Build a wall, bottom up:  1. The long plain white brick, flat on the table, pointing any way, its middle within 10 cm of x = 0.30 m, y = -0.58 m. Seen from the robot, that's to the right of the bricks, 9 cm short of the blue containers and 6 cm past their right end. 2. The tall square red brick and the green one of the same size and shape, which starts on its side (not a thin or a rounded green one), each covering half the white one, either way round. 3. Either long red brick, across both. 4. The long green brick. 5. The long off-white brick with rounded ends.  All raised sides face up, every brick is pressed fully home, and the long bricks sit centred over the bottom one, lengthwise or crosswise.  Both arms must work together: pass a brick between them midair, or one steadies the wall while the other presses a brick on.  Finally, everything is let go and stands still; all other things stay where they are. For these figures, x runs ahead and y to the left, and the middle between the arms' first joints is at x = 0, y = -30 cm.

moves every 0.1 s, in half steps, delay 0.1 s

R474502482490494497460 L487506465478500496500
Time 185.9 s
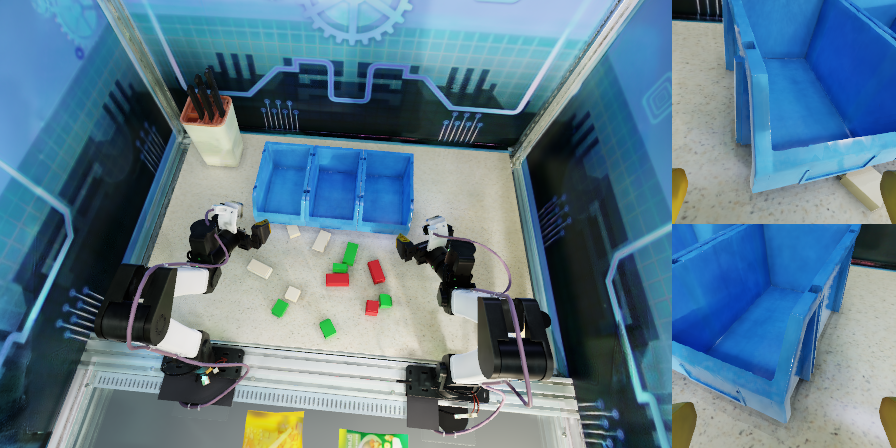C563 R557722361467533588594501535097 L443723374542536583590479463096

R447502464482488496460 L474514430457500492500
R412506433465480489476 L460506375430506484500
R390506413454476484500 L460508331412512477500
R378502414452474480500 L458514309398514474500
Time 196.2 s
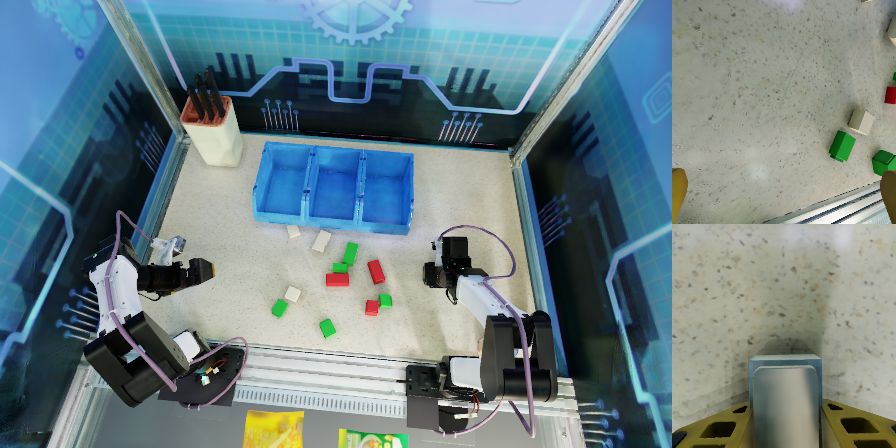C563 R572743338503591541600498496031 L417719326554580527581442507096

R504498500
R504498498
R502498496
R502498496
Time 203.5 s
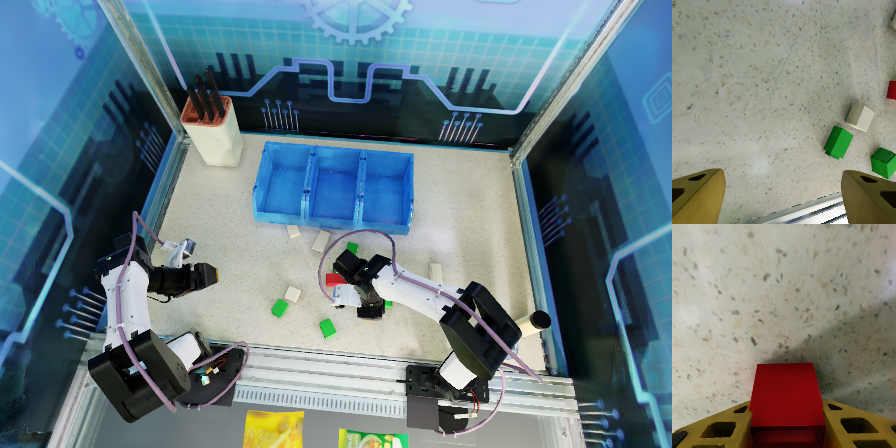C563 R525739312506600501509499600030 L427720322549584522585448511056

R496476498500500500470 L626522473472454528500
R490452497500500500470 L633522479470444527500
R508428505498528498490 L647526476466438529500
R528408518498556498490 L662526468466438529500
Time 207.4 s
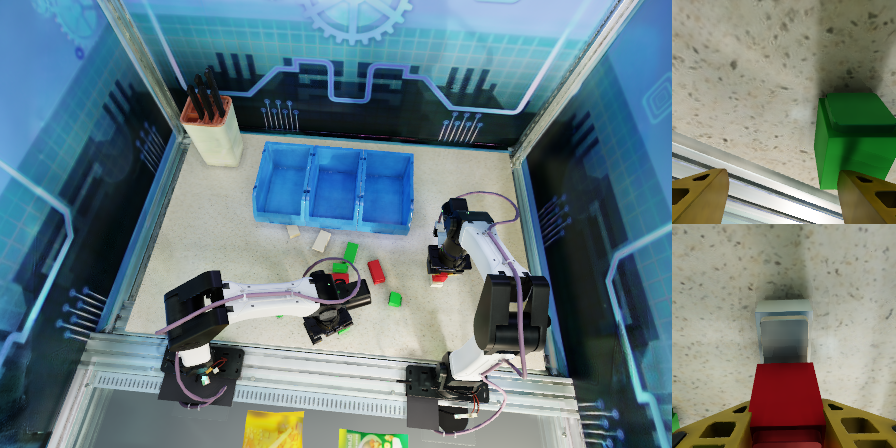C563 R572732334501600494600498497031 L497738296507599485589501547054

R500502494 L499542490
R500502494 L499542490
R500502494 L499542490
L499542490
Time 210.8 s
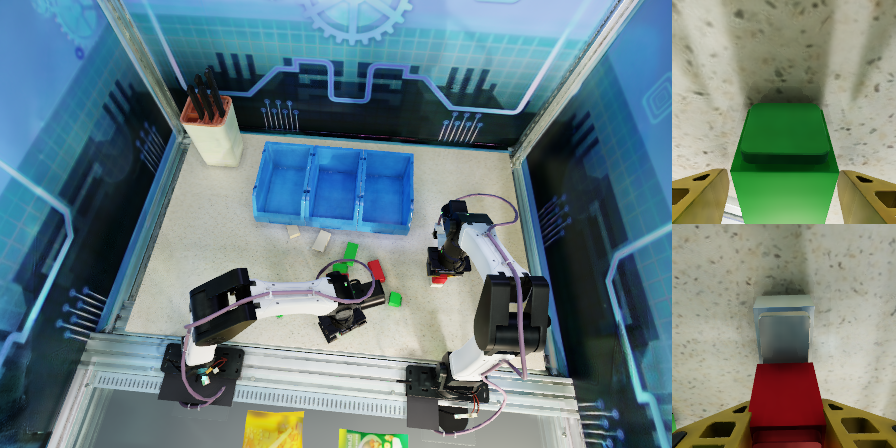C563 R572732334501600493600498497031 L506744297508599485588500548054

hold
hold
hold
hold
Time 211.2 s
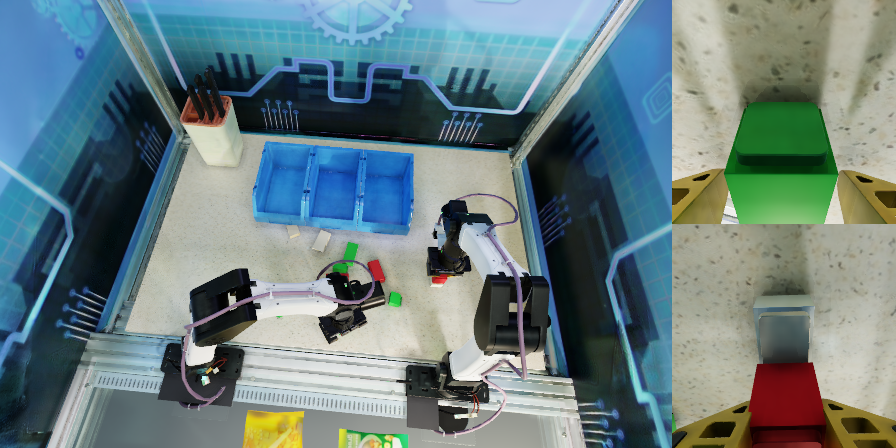C563 R572732334501600493600498497031 L507745297509599485587500549054

R500504498498500500500
R500508498496500500500
R500512496494500500500
R500516496492500501500
R500520496490500501500
R500524496490500501500
R500526494492500501500
R500526494496500500500
R499530490494500500500
R501534486492500501500
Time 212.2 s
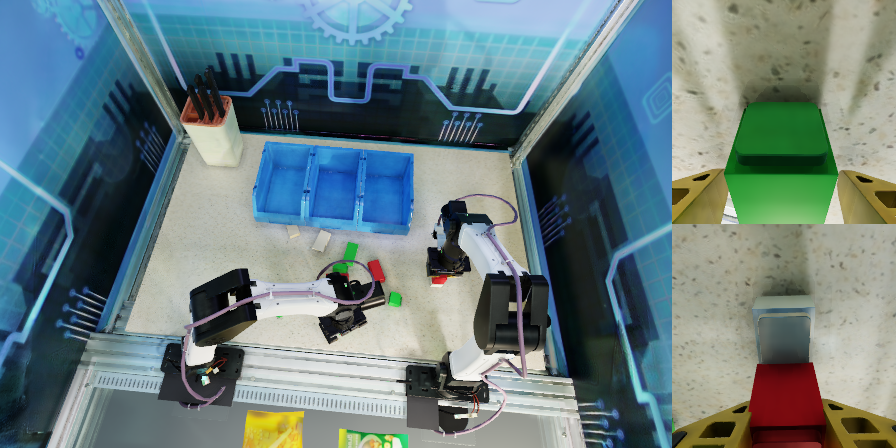C563 R572734333501600493600498497031 L507745297509599485587500549054

R501526486490500501500
R499524484490500501500
R500510494494500500500
R500496502500500500500
R500496502
R500496502
hold
hold
R500496502
R500496502
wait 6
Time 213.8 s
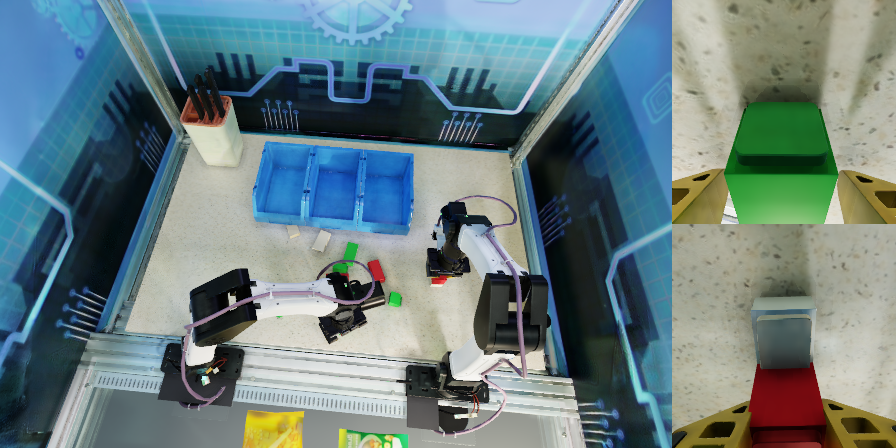C563 R572734334501600494600498497031 L507745297509599485587500549054

hold
hold
hold
hold
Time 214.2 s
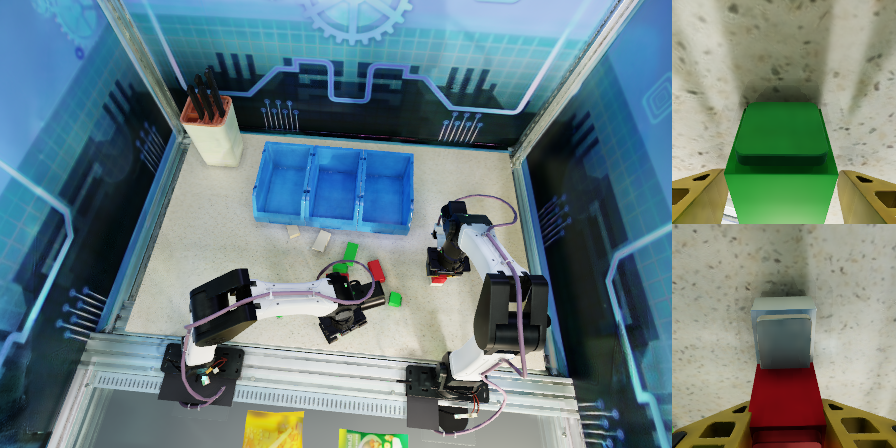C563 R572734334501600494600498497031 L507745297509599485587500549054

hold
hold
hold
hold
R500502500500500500537 L500500500500500502460
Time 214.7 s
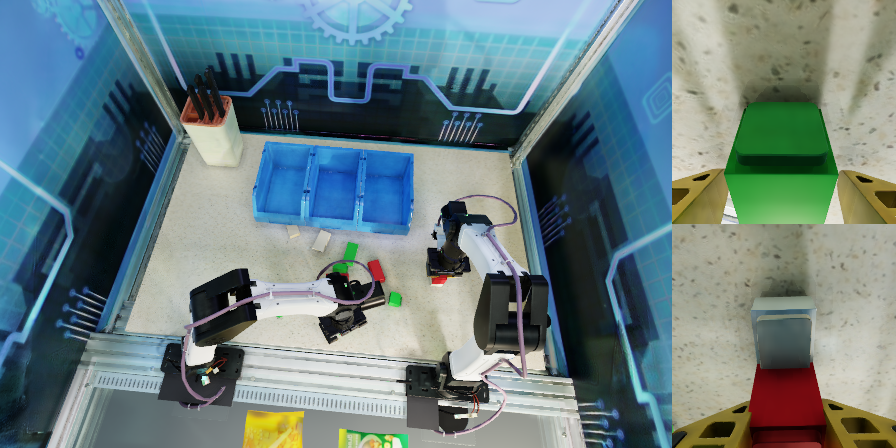C563 R572734334501600493600498497031 L507745297509599485587500549054

R500502500500500500537 L500500500500500502460
R500502500500500500521 L500500500500500502466
L500500500500500502470
L500500500500500502470
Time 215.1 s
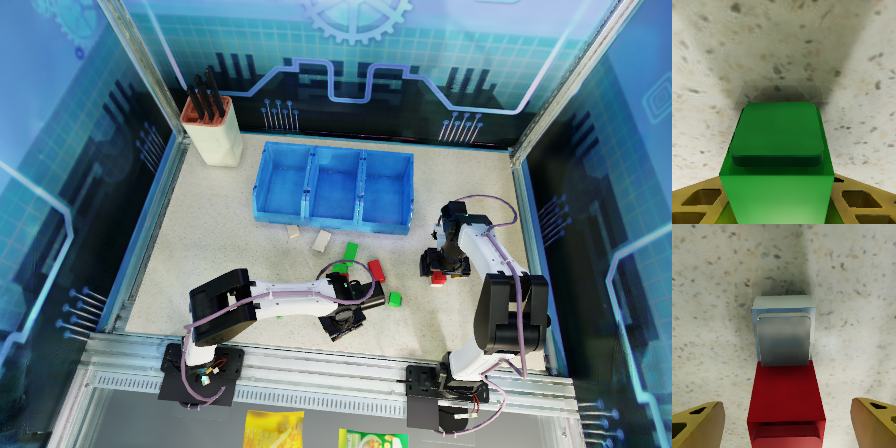C563 R572734334501600493600498497067 L507744297508598485587500549031

L502500500500500500470
hold
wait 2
L502474500
L500448502500502502490
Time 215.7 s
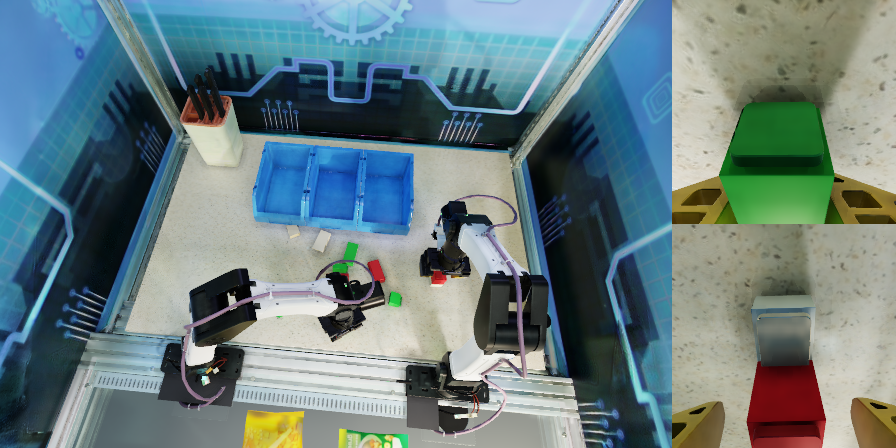C563 R572734334501600493600498497067 L506744297508599485587501549031

L507426532531514511490
L509414563562526519490
L523428582586538523490
L526454594597542528490
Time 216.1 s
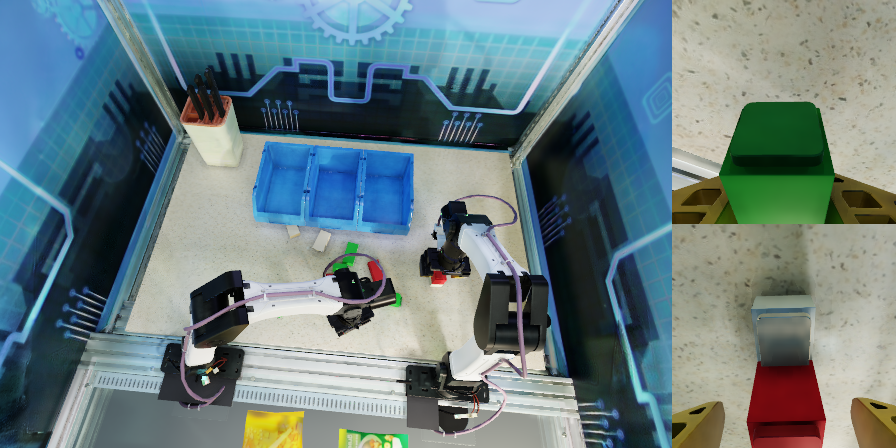C563 R572734334501600493600498497067 L512730302507600504591492540031

R498468496498500500500 L529478602603542534490
R497434492496502500500 L535492605605540535490
R461396487495514506500 L545484605607542533490
R424372478495524512500 L559470603609542527490
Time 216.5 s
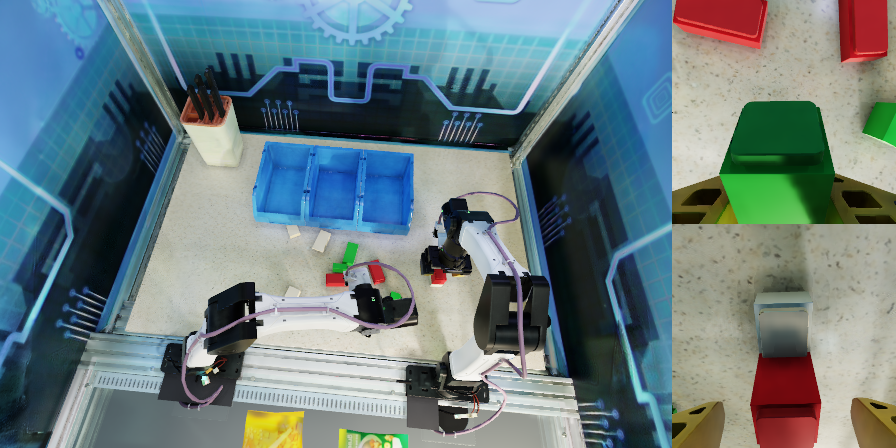C563 R572727335501600493600499496067 L518727313500588547598492515031

R387370473498530518500 L571458603610544521490
R365380471498534520500 L581452600612544519490
R362392477498534522500 L570458595610540521490
R364400485502532522500 L559468585606534523490
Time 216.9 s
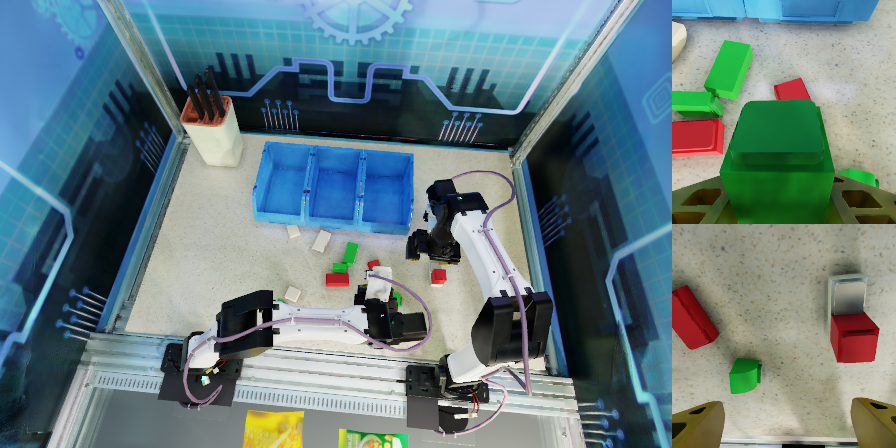C563 R553708336492600498599508487067 L527722325508558581599502488031

R397442487501524518500 L544484569588526519490
R427484486499516512500 L537488559571520510490
R465508485495512506500 L526484544550510502490
R481508492496508502500 L515484535536502497490
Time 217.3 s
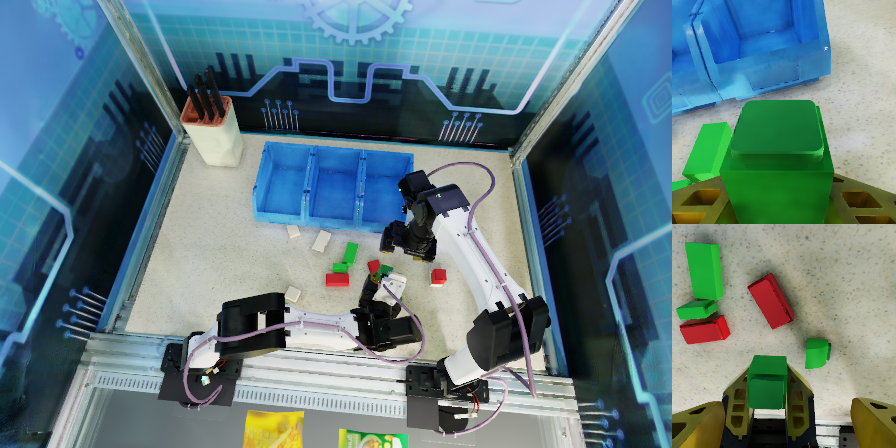C563 R540701335485599501597515481067 L533723331519533593595519474031

R490506497498506502500 L508484527525496492490
R490506497 L504486520517492491490
R492506497 L495496516511492493490
R492506497 L491506515510492495490
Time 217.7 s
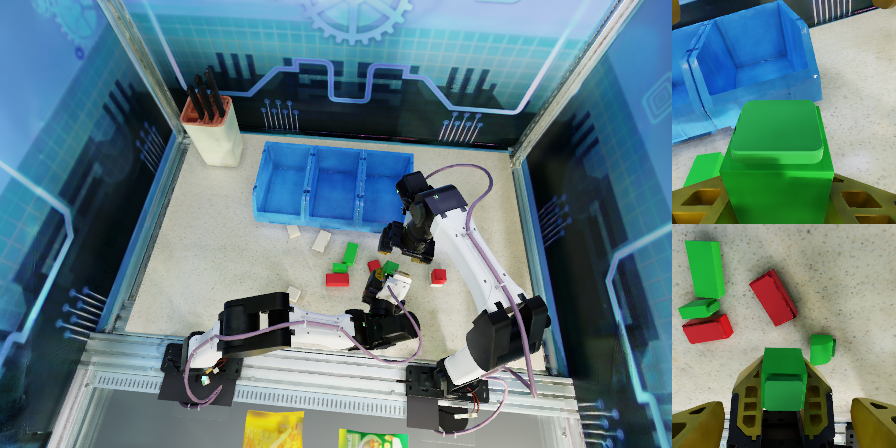C563 R539702334485599500597515479067 L535719333522526594594519473031

R492506499 L489508515508492495490
R494502500 L491508513508492495490
R496500502 L495504510503494494490
R498498504 L500496504503496492490
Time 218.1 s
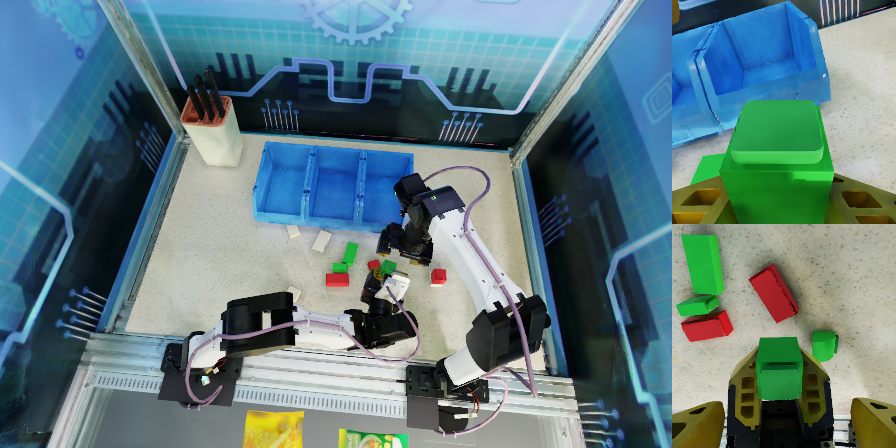C563 R538703334485599499597515478067 L533721334518523596595521477031

L502494502501498494490
L502496500
hold
hold
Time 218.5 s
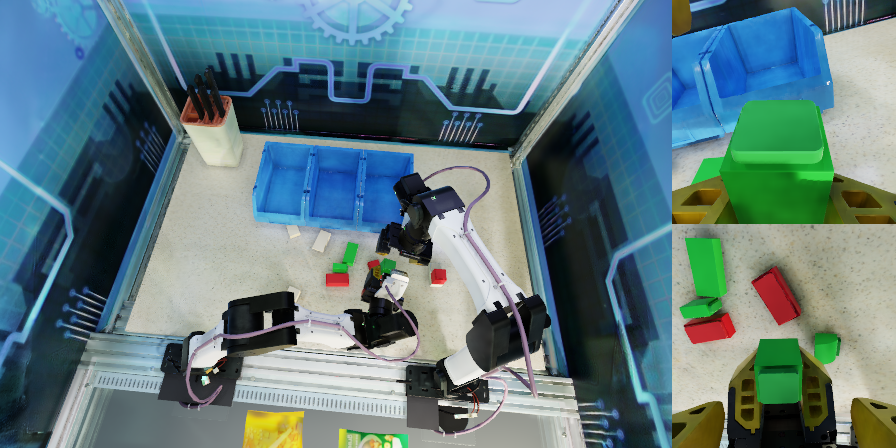C563 R538703334484599500596515478067 L534720335518521596596519478031

hold
R490512501504502502500
R480528502506502503500
R480536498506502501500
R484532501506502501500
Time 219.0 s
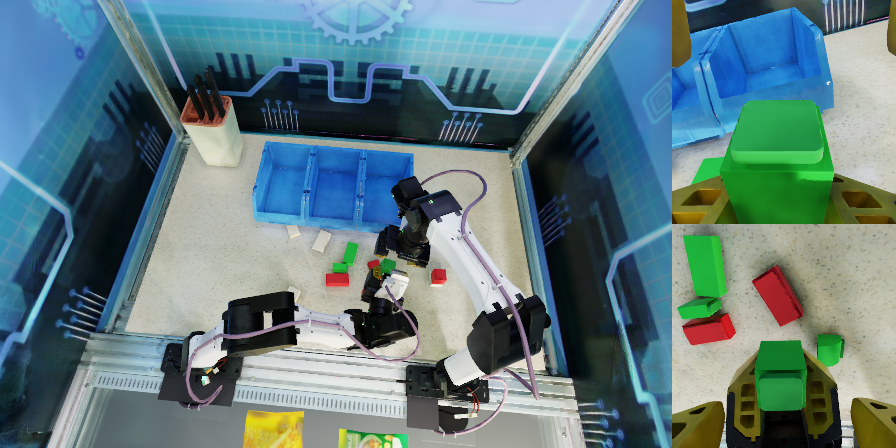C563 R537707332484599500596515479067 L534720335518521596596519478031

R488526505506502501500
R491524509506502501500
R492524505
R496526502502500500500
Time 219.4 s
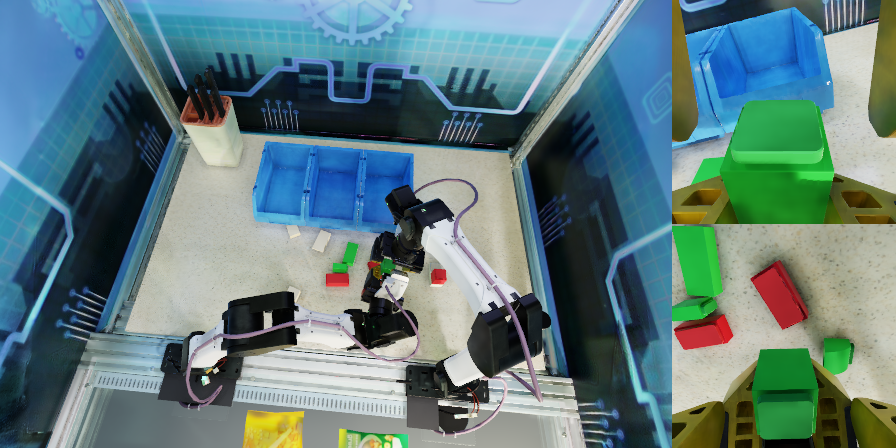C563 R535711332484599501596516478067 L534720335518521596596519478031

R498518502
R498508504
R498502504
hold
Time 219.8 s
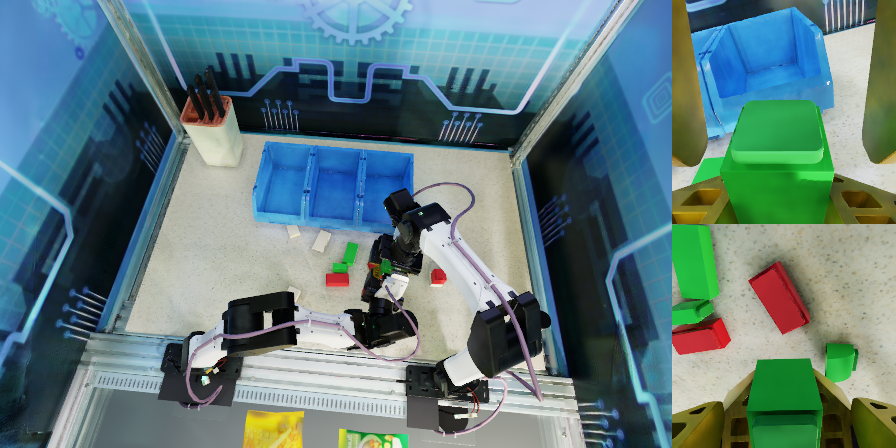C563 R535713332484599501596516478067 L533720335518521596596519478031

hold
hold
R502500500500502498460
R502500500500502498460
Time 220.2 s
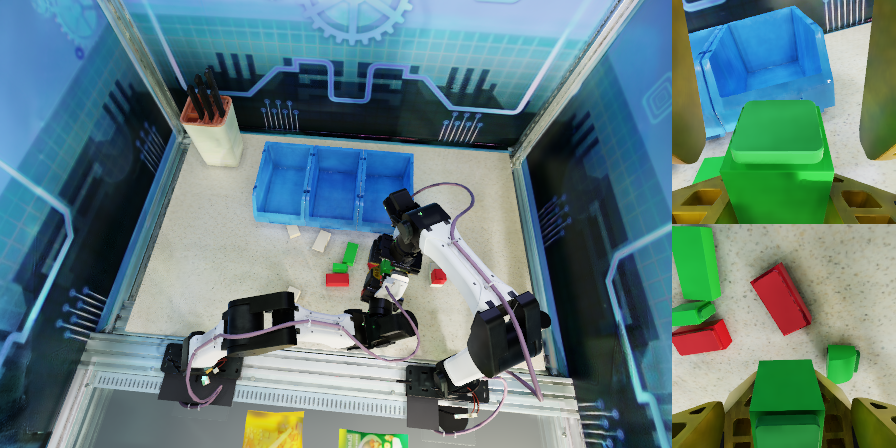C563 R535713332484599501596516478049 L533720335518521596596519478031

R502500500500500498460
R500500500500500500469
R500500500500500500470
R500500500500500500470
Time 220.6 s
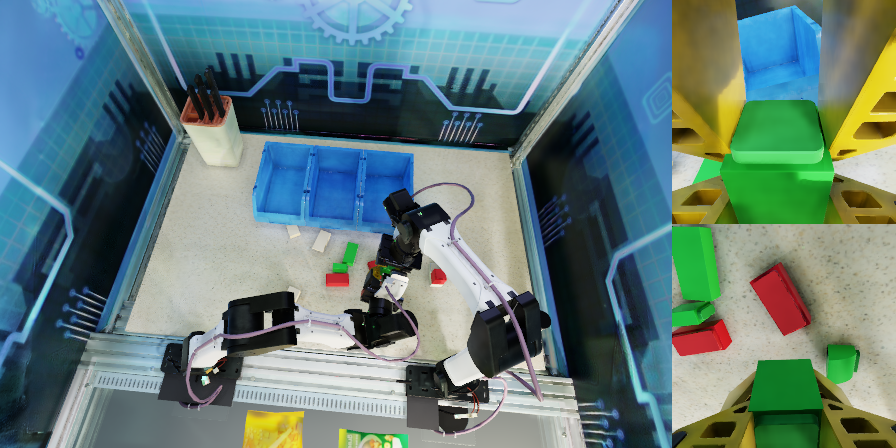C563 R535713332484599501596516478030 L533720335518521596596519478030

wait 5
L502498500500502498518
L502498500500502498518
L502498500500502498516
hold
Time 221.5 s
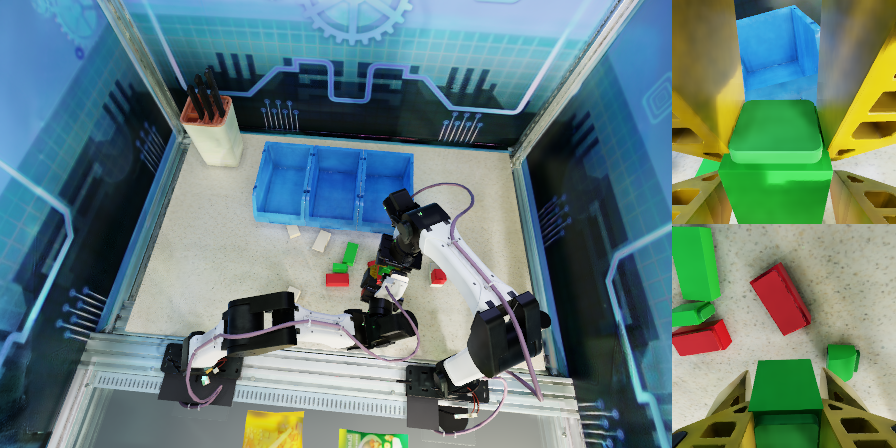C563 R535713332484599501596516478030 L533721335518522596596519478047

hold
hold
L492494471
L485490441500500500500
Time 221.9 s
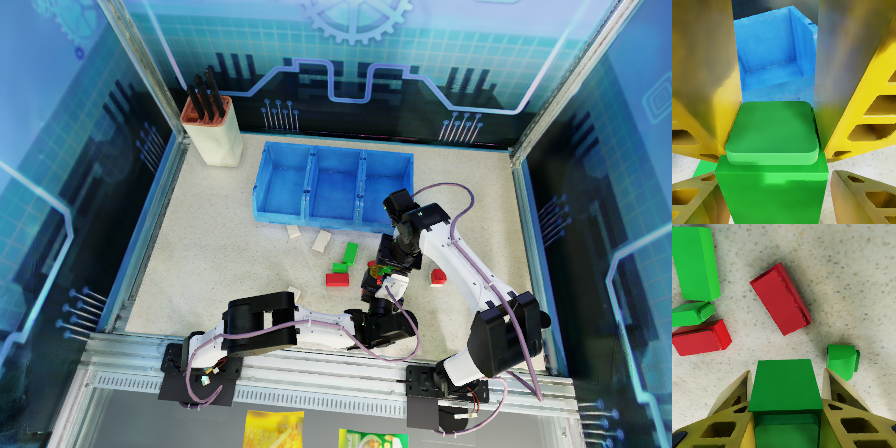C563 R535713332484599501596516478030 L534720334518522596596518478047

R506476500 L437492437488500505500
R514454501 L387490443477498510500
R558464527503484490490 L348480485469498511500
R604480550506470477490 L339474515464498507500
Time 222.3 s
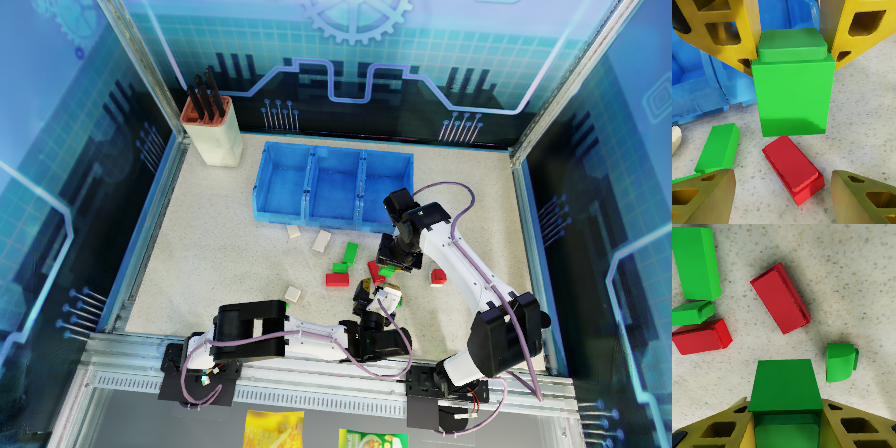C563 R535710333483599503596517480030 L523721325521531593594520473047

R640520565503464470490 L332488534463498509500
R654554571501464462490 L333502538461500513500
R639578557495468466490 L336506534463502513500
R627584550500472472490 L342506527463504515500
